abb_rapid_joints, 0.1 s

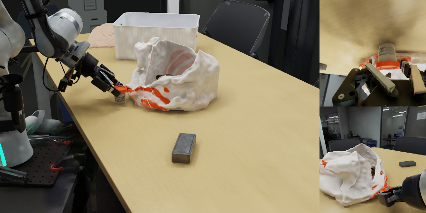R joints -6 -10 66 -162 -97 145 152, 298 286 48, 77 0 -64, 0 100 0, 68. Camera 471 -1087 591, -2 92 -40, 100 2 0
MoveAbsJ [-6.0,-10.4,66.4,-161.6,-97.3,145.3,152.1], vmax, fine, tool0;
g_MoveTo 67.9;

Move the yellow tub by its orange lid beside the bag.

MoveAbsJ [-5.8,-11.1,66.1,-161.8,-97.6,146.1,152.2], vmax, fine, tool0;
g_MoveTo 27.4;
